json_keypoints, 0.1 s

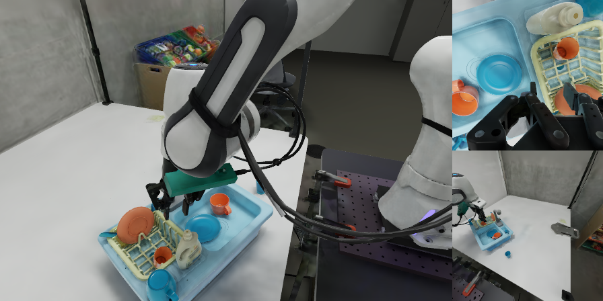R 535 185 173, 15 11 -98, 67 72 18, 44. Camera 289 549 640, 26 -78 -57, -95 -32 0
{"arm": {"points": [516.6, 171.5, 291.1, 513.2, 161.6, 167.4, 555.9, 207.4, 179.0]}}

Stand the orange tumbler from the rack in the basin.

{"arm": {"points": [534.8, 213.3, 278.9, 521.9, 191.3, 156.5, 563.5, 247.4, 162.1]}}
